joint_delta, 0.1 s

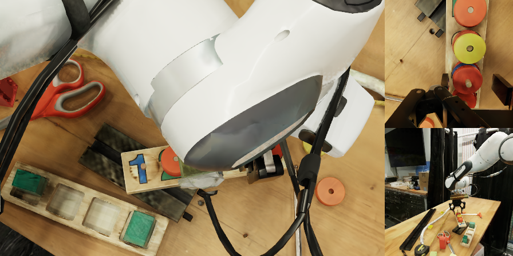R joints 9 27 -19 -102 9 120 26, 617 -83 53, -13 0 -99, 63 77 -8, 54. Camera 461 -134 677, 20 17 -96, 64 -76 0

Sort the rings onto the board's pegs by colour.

R502491498490497505503499
